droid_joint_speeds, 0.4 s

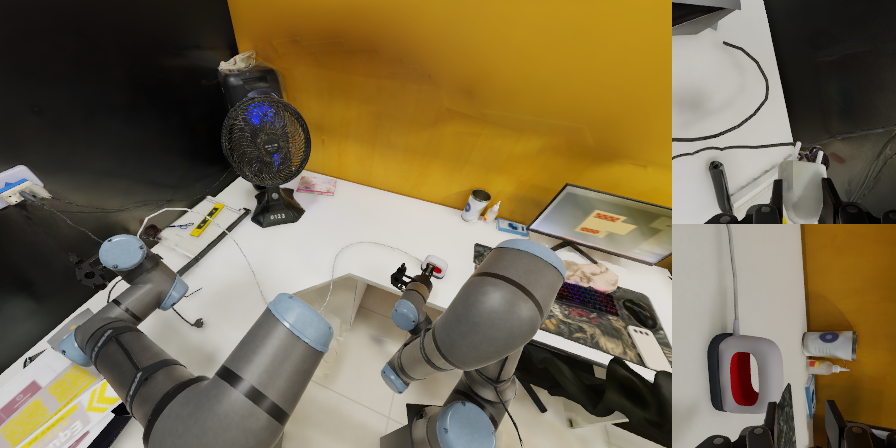R joints -44 -108 -155 22 23 -32, 497 -336 145, 80 -50 -34, 29 -18 94, 37. L joints -26 -66 -133 -25 84 -83, 342 652 322, 40 61 -68, 41 55 73, 29. Camera -73 11 965, 69 3 -73, 6 -100 2

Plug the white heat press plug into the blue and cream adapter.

[0.00, 0.00, 0.00, 0.00, 0.00, 0.00, 0.58, 0.62, -0.51, 0.21, 0.79, -1.26, -0.34, 1.00]
